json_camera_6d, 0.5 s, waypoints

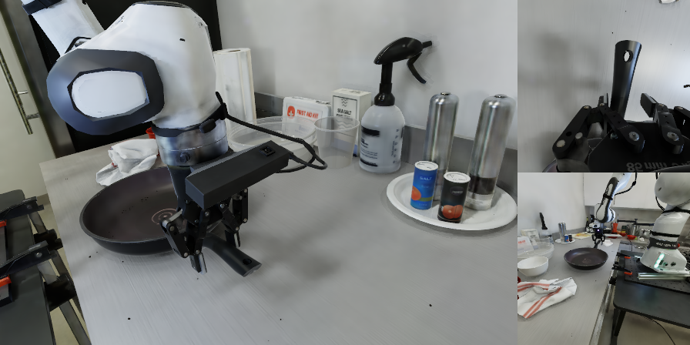R -63 128 500, 13 91 40, -73 36 -58, 58. Camera 390, -9 -89 -44
{"arm": {"position": [-0.063, 0.128, 0.500], "rotation": [0.671, 0.217, -0.709, -0.730, 0.357, -0.583], "gripper": 0.058}}

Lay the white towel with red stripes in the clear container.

{"arm": {"position": [-0.083, 0.055, 0.495], "rotation": [0.671, 0.217, -0.709, -0.730, 0.362, -0.580], "gripper": 0.074}}
